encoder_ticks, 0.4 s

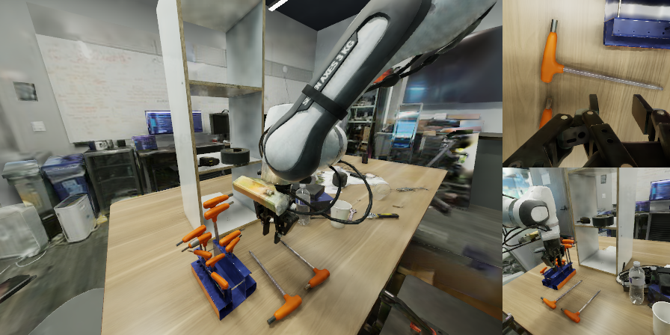R joints 29 0 -18 -147 3 150 90, 457 89 181, 5 5 -100, 99 13 5, 39. Camera 159 370 501, 78 -56 -28, -58 -81 -1
2376,2052,1838,380,2083,3759,3074,39

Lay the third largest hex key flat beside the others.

2415,2234,1899,747,2100,3466,3112,35
